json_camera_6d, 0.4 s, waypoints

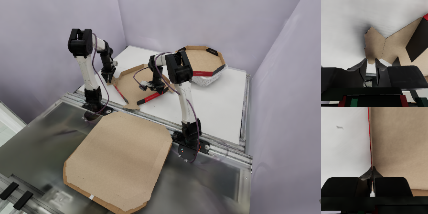R -5 -94 1045, -11 78 62, -57 -56 60, 1. L -384 -192 1140, -2 70 71, 99 12 -8, 24. Camera 735, 0 -67 -74
{"right": {"position": [-0.005, -0.094, 1.045], "rotation": [-0.811, 0.287, -0.510, -0.574, -0.561, 0.597], "gripper": 0.001}, "left": {"position": [-0.384, -0.192, 1.140], "rotation": [0.138, -0.702, 0.699, 0.990, 0.115, -0.080], "gripper": 0.024}}

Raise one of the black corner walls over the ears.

{"right": {"position": [-0.015, -0.098, 1.050], "rotation": [-0.793, 0.322, -0.517, -0.597, -0.577, 0.557], "gripper": 0.000}, "left": {"position": [-0.372, -0.194, 1.142], "rotation": [0.121, -0.721, 0.682, 0.993, 0.093, -0.078], "gripper": 0.013}}
